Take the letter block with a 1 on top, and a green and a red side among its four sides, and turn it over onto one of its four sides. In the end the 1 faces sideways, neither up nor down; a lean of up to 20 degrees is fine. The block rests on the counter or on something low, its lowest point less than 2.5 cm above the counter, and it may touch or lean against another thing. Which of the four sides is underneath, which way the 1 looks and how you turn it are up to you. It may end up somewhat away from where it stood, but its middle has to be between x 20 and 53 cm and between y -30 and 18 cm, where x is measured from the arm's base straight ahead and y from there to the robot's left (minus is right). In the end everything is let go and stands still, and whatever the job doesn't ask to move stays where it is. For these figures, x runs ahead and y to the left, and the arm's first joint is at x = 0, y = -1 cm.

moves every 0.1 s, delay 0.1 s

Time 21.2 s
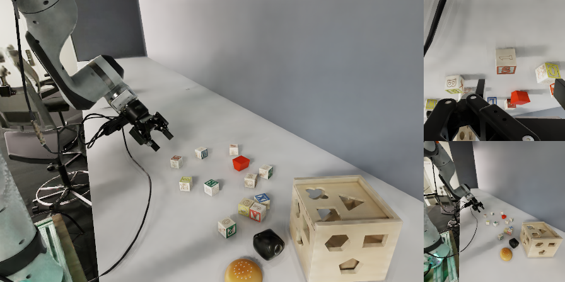C526 R458603453565571473541497591087e402481377

R495477491
R497488490
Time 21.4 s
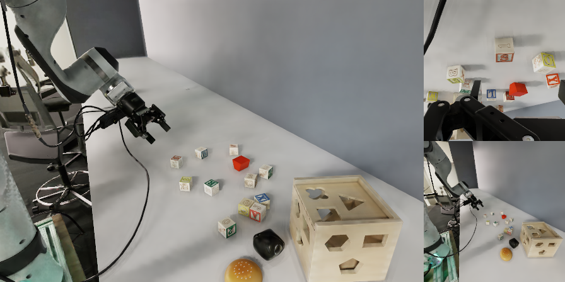C526 R457598454566571474540497592087e400480375

R498493489497501501500
R498494489497501501500
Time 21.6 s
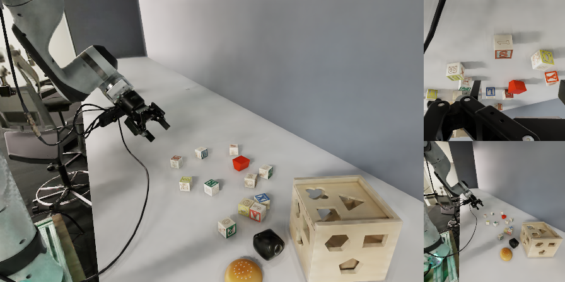C526 R457598453565571473540498591087e399480375

R498494491
R499494494
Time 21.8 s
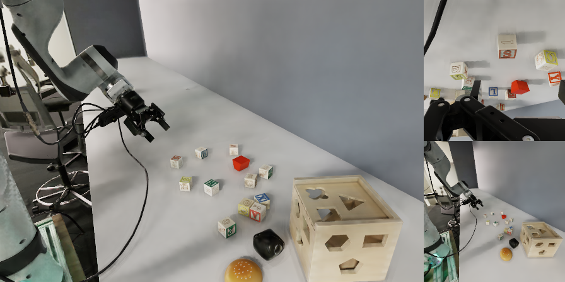C526 R457598452565571471541500591087e399480375

R499496496
R499498497
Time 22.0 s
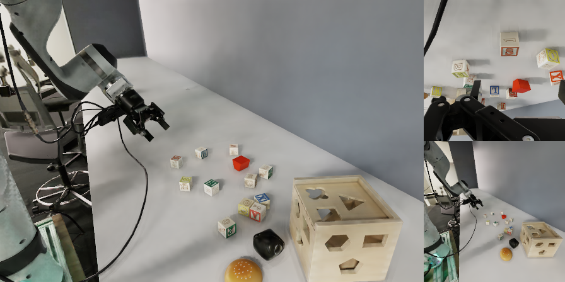C526 R457597451565571471541500591087e398480374

hold
hold
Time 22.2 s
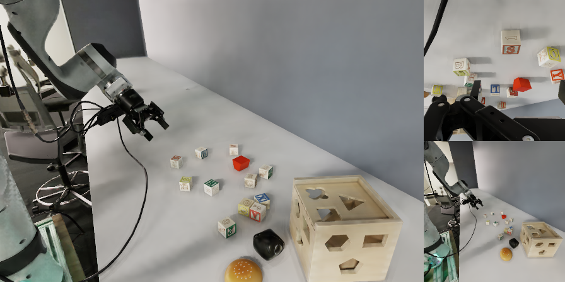C526 R457596451565570471541500591087e397480373

hold
R501502501
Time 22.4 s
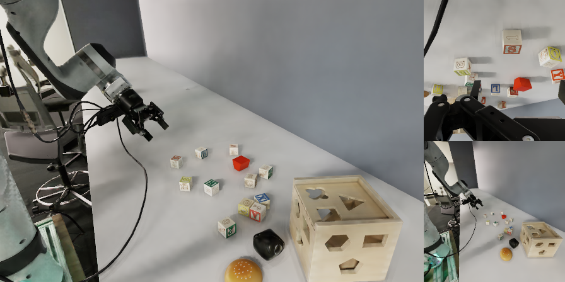C526 R457596451565570471541500591087e397480373

R501501501
R501501501
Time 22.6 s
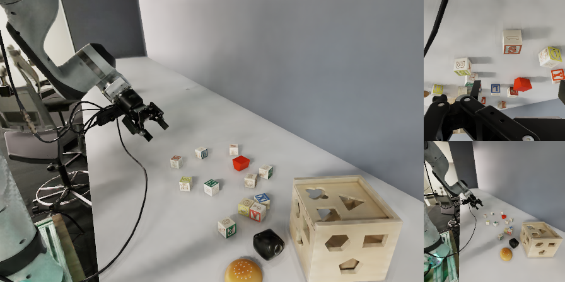C526 R457596451565570471541500591087e397480373

R501501501
R501501501
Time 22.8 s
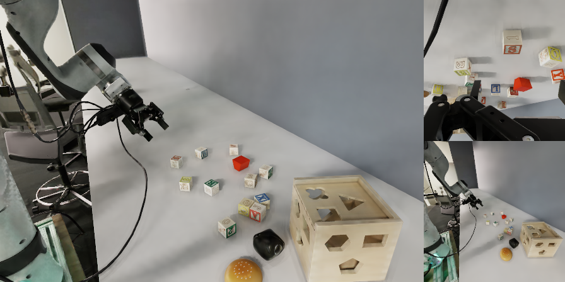C526 R457596451565570471541500591087e397480373

R501501501
R500501502
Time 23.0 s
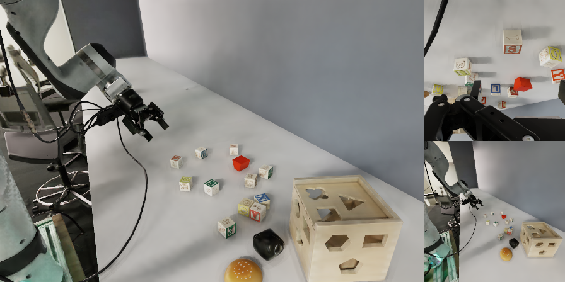C526 R457596450565570471541500591087e397480373

R500501502
R500501502
